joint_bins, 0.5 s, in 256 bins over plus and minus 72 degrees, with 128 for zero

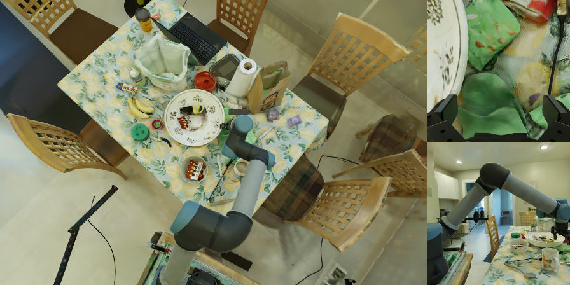R joints -179 -45 76 -131 -79 -22, 776 196 96, 18 19 -96, 42 -90 -10, 85. Camera 373 115 1387, 22 10 -97, 43 -90 0

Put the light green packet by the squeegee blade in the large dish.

119 127 131 130 131 79 255
